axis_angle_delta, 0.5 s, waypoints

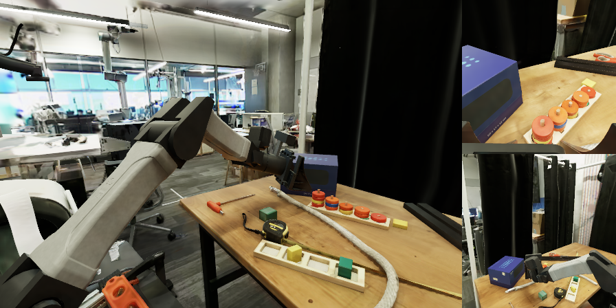R 653 59 79, 81 -50 -30, -53 -85 -3, 54. Camera 55 -304 330, 63 75 -21, 76 -65 -3

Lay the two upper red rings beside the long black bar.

position: -0.5 -0.4 -2.5; rotation: -0.28 0.96 -0.04 3.4; gripper: 5.4
